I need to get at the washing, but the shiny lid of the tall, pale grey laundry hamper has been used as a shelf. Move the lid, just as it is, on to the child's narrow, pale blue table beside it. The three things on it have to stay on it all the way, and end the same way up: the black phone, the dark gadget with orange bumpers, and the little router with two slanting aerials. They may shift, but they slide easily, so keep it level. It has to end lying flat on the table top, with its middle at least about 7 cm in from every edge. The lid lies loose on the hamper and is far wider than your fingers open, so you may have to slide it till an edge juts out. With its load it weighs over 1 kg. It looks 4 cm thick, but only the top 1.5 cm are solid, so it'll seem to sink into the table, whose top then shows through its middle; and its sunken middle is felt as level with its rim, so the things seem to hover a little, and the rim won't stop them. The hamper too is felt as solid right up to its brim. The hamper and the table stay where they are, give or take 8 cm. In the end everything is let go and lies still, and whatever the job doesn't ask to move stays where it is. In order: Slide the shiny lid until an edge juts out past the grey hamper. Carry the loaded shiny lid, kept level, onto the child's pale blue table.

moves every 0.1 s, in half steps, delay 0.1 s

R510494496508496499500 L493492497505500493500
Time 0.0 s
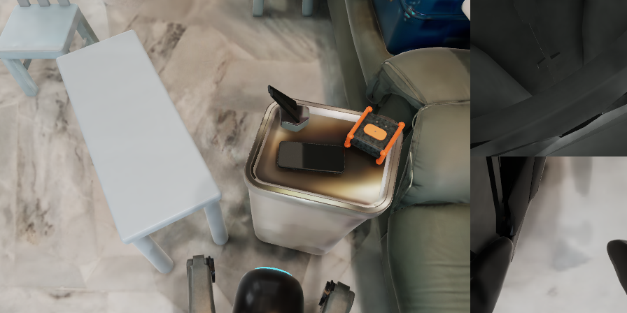C561 R557836235504600506599497484073e548745236 L459836261510599506592493463073e460744254

R519488495513494496500 L487484494511502484500
R539462491529484491500 L473450494526512471500
R552438497543476489500 L463420498536520462500
R553404511551468487500 L462382513544532462500
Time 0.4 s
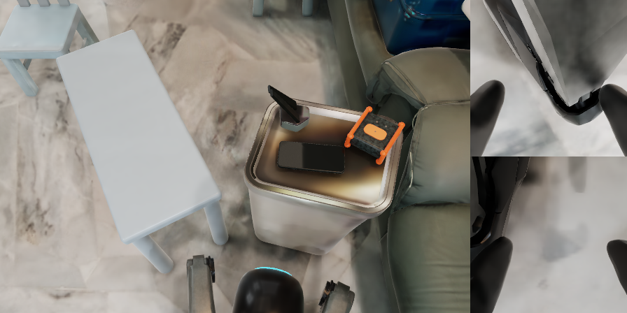C561 R561832229506599513599495488073e548741227 L454831256521597511590485459073e456741246

R543384527553464489500 L468362530549540467500
R528364546553460489500 L475350547549548480500
R524356557551458489500 L480348562551550487500
R516352572547456488500 L487352581550550498500
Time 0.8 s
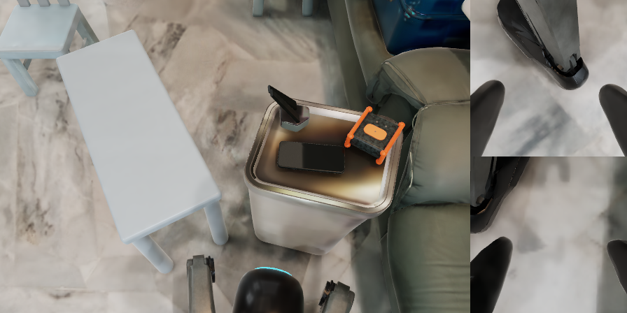C561 R568810229505590543599489510073e548726206 L447805257542587526572485432073e444727229

R516352583544456485500 L493356592551550504500
R510358596541456481500 L504366607552548509500
R506364598539456479500 L509370616553544511500
R503374603536456476500 L522378620553540513500
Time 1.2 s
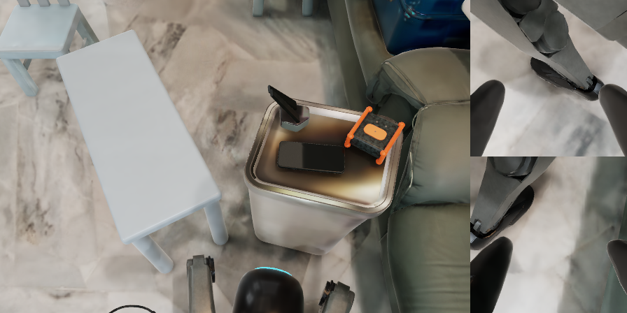C561 R569789240500580560593478529073e549714199 L446786270547581534552506415073e438716226

R501380601534456472500 L528380621553538513500
R499388602533458468500 L538386619555536511500
R498392600531460466500 L544388616555536511500
R498396598530464462500 L555386612556534509500
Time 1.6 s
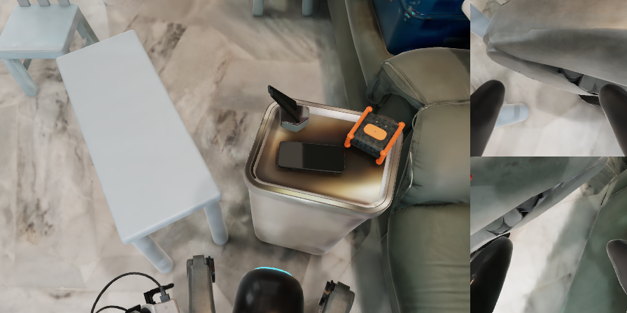C561 R569768259494566575577455546073e552707198 L453765292553571547527539412073e433713230

R498398598532466460500 L561386607554534507500
R498398598534470458500 L569386598554534505500
R496398598534472458500 L572384593553534503500
R496394598537476457500 L579384582553536503500
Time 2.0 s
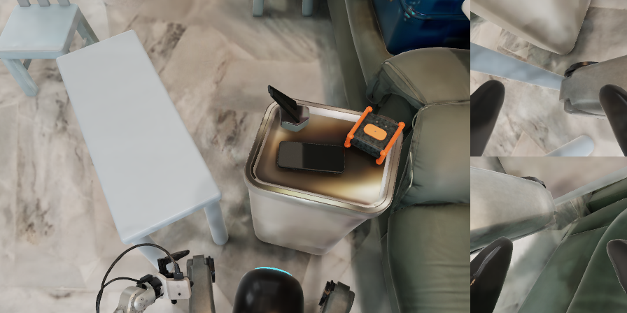C561 R568752276492553585555432548073e556708200 L464747310562557554507565424073e429714241

R494390598540476459500 L582384578553536503500
R494382600544476460500 L587386569550536506500
R493376601544476462500 L588390564546536507500
R493376601540470463500 L588400562540534511500
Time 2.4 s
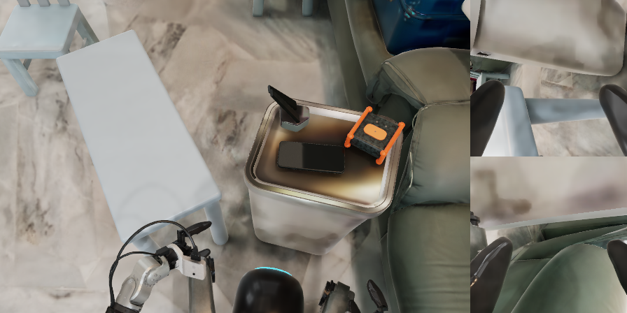C561 R567736292489535593535414537073e563712205 L478730322571544555490583445073e427714256

R494378600537466465500 L584410563535530514500
R509396602514462465500 L578436568526522520500
R527416601494464464500 L573460573518516523500
R548444583476480467500 L555496564506508525500
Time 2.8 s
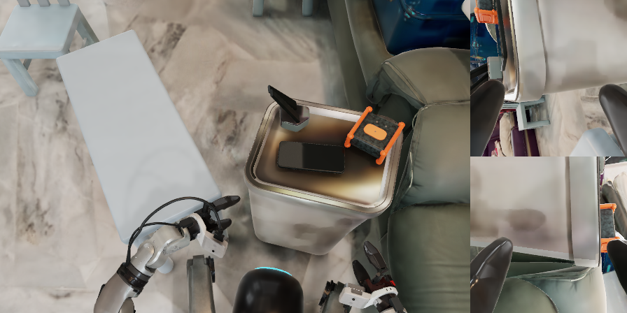C561 R566717313470528591501405530073e579709223 L496711335579538549472592472073e431707278

R567464562469496473500 L541522554500502526500
R561480536475506482500 L520524537499498520500
R546480523484506489500 L511506527504496512500
R524480510495504497500 L501492516505496505500
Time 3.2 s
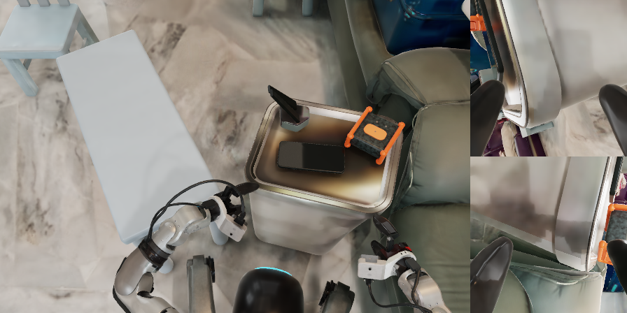C561 R575715320474547584488412546073e585698236 L502717342574549546461587471073e437707289

R507476507 L502478510506498499500
R497476505506500501500 L501474506508500497500
R493474505508498501500 L501472506510500496500
R493474505508498501500 L501470504510500496500
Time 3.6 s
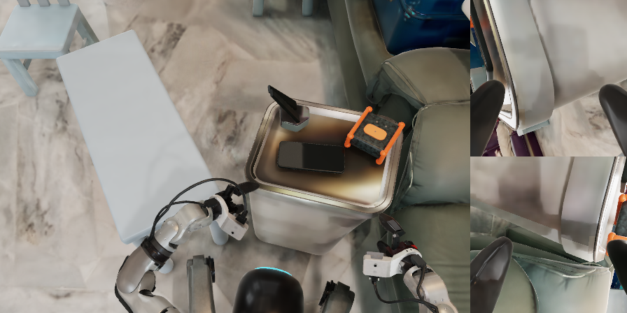C561 R578715321476551583489414550073e585696237 L502718343572551547459586469073e438707289

R493474505508498501500 L501470504507500495500
R495478505508498499500 L503474504507500495500
R496486503 L500484502
R498492502 L500492502
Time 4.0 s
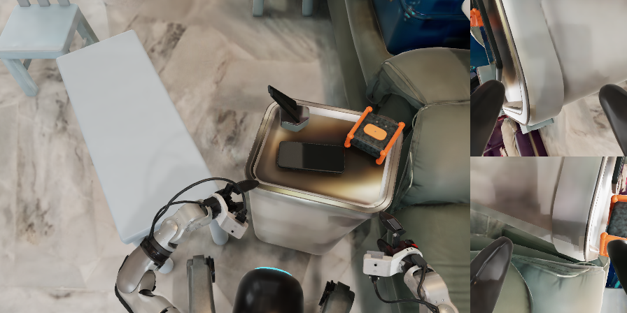C561 R577713321476549584488413547073e585696237 L502716343573549548460587472073e438707290

R498496502 L500494500
hold
hold
hold
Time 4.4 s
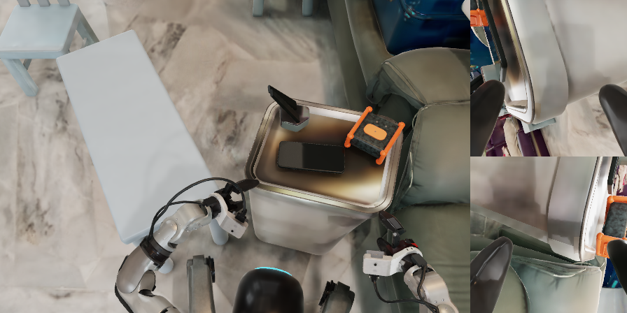C561 R577712321475548584488412546073e585696238 L502715343573548549461588473073e438707290

hold
R494502515 L508500509
R487502531 L515498516
R484516537 L517514519
R490530534497504505500 L515528518
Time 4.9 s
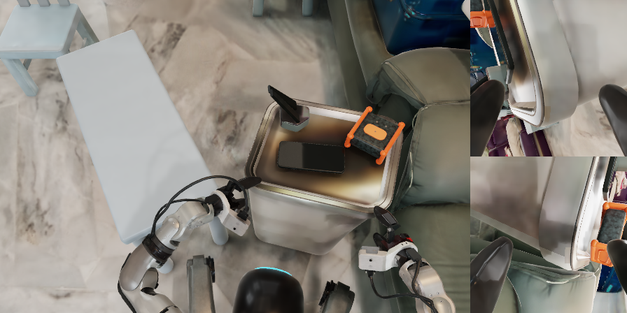C561 R573712326474548584485412545073e585692241 L504714345574547549461588474073e440708291

R497542521497504507500 L510540512
R504548512497504505500 L508542509
R509548503499504504500 L503544504
R506542501 L502542502
